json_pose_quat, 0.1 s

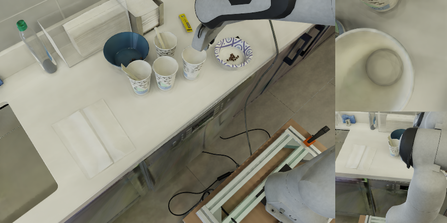R 516 -77 165, -5 13 -99, 25 -96 -14, 26. Camera 173 396 780, 34 -29 -89, -64 -77 1
{"arm": {"position": [0.516, -0.077, 0.165], "rotation": [0.069, -0.989, -0.129, 0.014], "gripper": 0.026}}

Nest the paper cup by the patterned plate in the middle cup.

{"arm": {"position": [0.538, -0.079, 0.149], "rotation": [0.068, -0.989, -0.130, 0.012], "gripper": 0.027}}
